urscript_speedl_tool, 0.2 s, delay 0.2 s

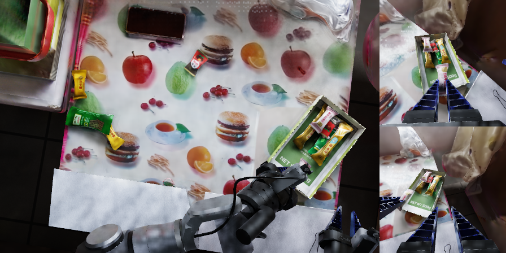R 382 940 -169, 29 59 76, 94 0 -35, 33. L 267 987 -74, 68 64 36, 56 -13 -81, 17. Camera 1084, 0 100 4, 100 0 0

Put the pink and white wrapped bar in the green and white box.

speedl(in_tool([0.000, 0.000, 0.000, 0.00, 0.00, 0.00]), a=5) # right
rq_move(174) # right
speedl(in_tool([-0.023, 0.058, 0.094, -0.19, 0.06, 0.12]), a=5) # left
rq_move(252) # left
